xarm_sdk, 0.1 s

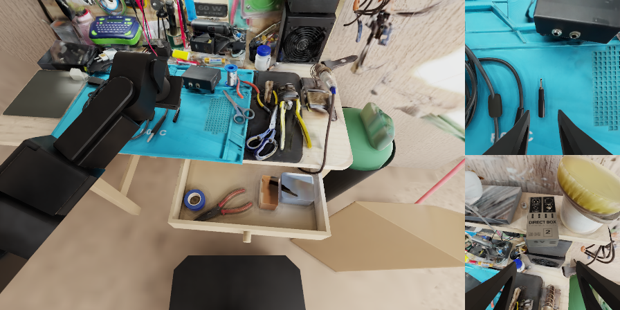R 776 -208 388, 82 8 -57, 10 -100 1, 69. L 606 180 68, 42 -6 -91, -14 -99 0, 31. Base. Camera 220 24 464, 50 0 -87, 0 -100 0
right.set_servo_cartesian([775.5, -208.3, 387.6, 179.1, -55.0, 6.4])
right.set_gripper_position(583)
left.set_servo_cartesian([605.9, 179.8, 67.6, 180.0, -24.9, -7.9])
left.set_gripper_position(266)
base.move(0.0, 0.0, 0.0)

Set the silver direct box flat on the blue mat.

right.set_servo_cartesian([779.6, -209.6, 387.6, 179.1, -55.3, 6.4])
right.set_gripper_position(596)
left.set_servo_cartesian([610.6, 180.9, 67.1, 180.2, -26.1, -7.8])
left.set_gripper_position(273)
